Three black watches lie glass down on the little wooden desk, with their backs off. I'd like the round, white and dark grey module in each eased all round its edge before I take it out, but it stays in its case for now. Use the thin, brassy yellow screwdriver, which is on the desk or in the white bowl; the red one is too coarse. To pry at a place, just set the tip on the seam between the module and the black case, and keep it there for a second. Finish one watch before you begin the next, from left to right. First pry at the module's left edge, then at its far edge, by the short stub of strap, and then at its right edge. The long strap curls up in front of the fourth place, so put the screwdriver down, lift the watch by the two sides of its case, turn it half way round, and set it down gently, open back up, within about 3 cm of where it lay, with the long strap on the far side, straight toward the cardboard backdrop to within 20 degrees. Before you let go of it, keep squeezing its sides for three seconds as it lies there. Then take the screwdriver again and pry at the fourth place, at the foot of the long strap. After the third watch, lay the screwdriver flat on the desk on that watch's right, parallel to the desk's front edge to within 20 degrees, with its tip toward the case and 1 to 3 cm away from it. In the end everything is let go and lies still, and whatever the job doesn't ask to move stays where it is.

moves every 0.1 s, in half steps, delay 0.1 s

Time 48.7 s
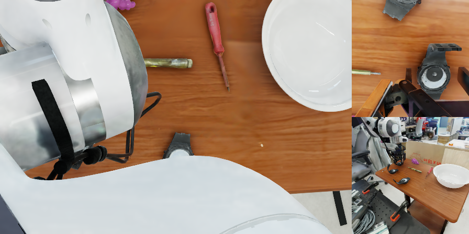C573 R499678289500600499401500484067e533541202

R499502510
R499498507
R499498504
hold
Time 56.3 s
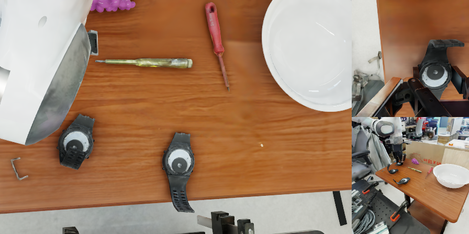C573 R499679291500600499600500506049e486566182

R500506500
R500506500
R500506500
R500506500
R500506500
R500506500
R500506500
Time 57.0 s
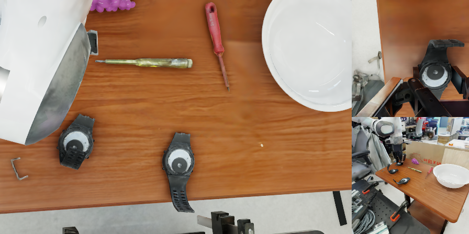C573 R499679291500600499600500506049e486566182

R500506500
R500506500
R500506500
R500506500
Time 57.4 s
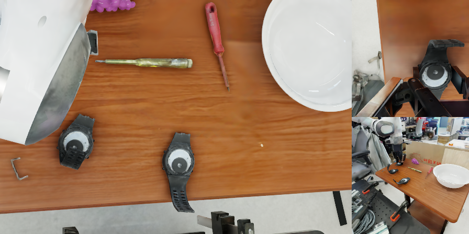C573 R499679291500600499600500506049e486566182

R500506500
R500506500
R500506500
R500506500
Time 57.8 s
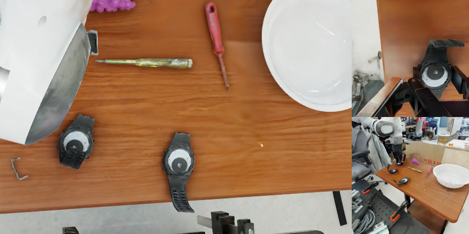C573 R499679291500600499600500506049e486566182

R500506500
R500506500
R500506500
R500506500
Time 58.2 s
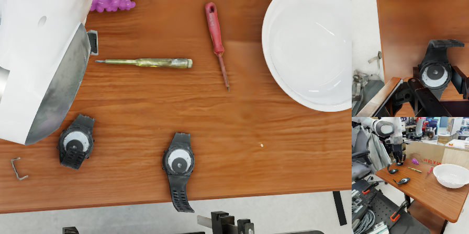C573 R499679291500600499600500506049e486566182

R500506500
R500506500
R500506500
R500506500
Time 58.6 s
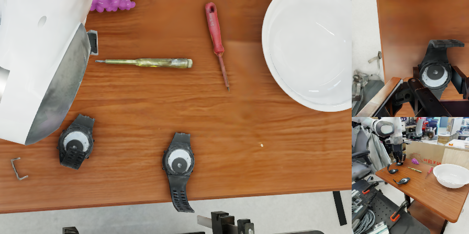C573 R499679291500600499600500506049e486566182

R500506500
R500506500
R500506500
R500506500
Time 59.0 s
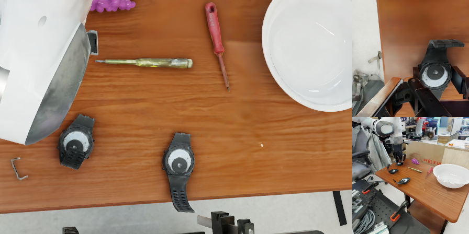C573 R499679291500600499600500506049e486566182

R500506500
R500506500
R500506500
R500506500
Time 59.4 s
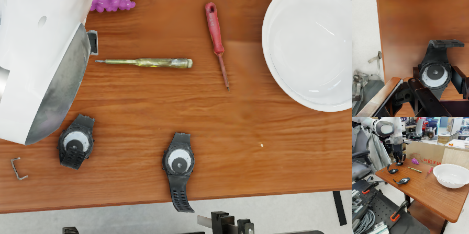C573 R499679291500600499600500506049e486566182

R500506500
R500506500
R501502499
R500498497
R500498497500502500518
R500498497500502500518e493506493
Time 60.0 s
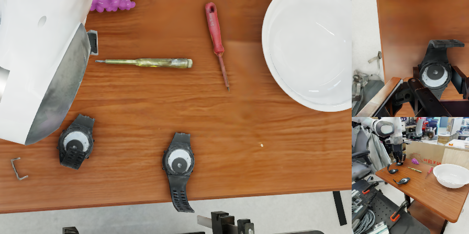C573 R499679291500600499600500506049e486566182

R500498497500502500518e493506493
R501496499501500499512
R501492501
R500488500
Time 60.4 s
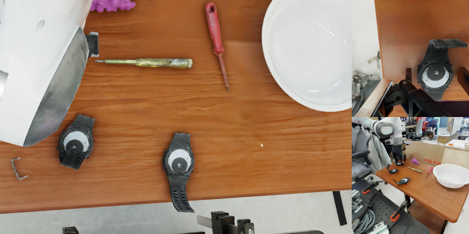C573 R499680291500600499600500506067e485568182

R499486501
R500490500
R500494497
R498498496
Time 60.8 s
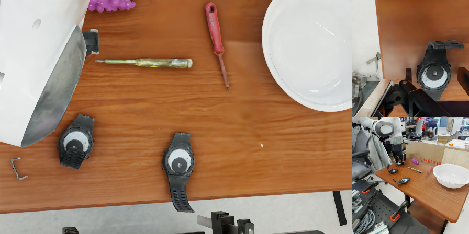C573 R499679292501600500600499506067e485568181

R498498496
R498498496
R498468490
R500438486
R502422483499488507500
R507418479497474511500
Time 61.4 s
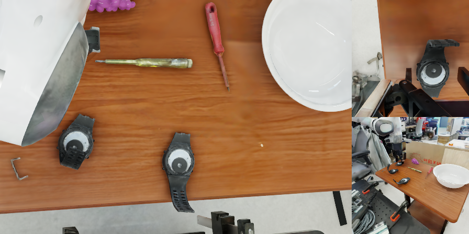C573 R499675292500600501600500507067e485566181

R524438478498460514500e522438491
R539458482499454516500e531442505
R552476486500450517500
R555488492502450518500
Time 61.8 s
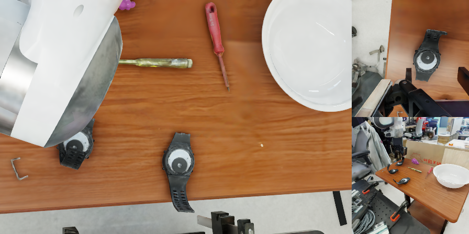C573 R502666290494600500596506526067e488559179

R552494497503448520500
R548496499505448521500
R544498500506448522470
R541498500506450522470
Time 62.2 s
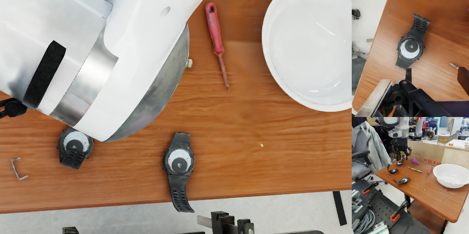C573 R511665290486599500586512550065e493554183

R540498502508450524473
R540498502509450522482
R541500503512450522492
R541500503512450522500e566466538
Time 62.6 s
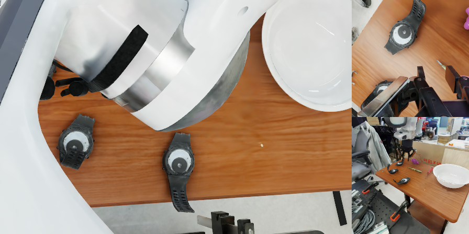C573 R519665291477597499568517571036e499551188

R541500503513450524500e569468538
R541500503515450522500
R543498505516450524500
R541498506518450522500
